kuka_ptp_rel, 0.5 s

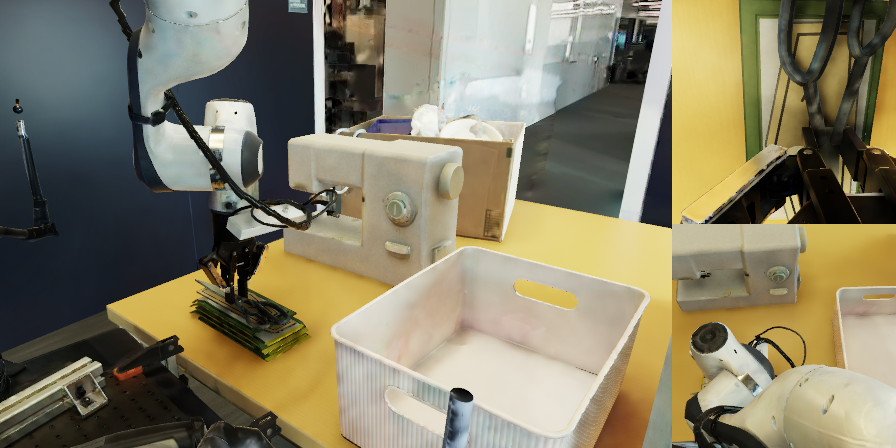R joints -32 39 47 -128 -50 144 -43, 487 174 62, -4 1 -100, -99 -10 4, 24. Camera 73 -566 493, 63 70 -33, 75 -66 0

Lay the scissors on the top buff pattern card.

PTP_REL {A1 0.05, A2 0.07, A3 -0.16, A4 -0.12, A5 -0.32, A6 0.29, A7 0.16}
GRIP(0.1)
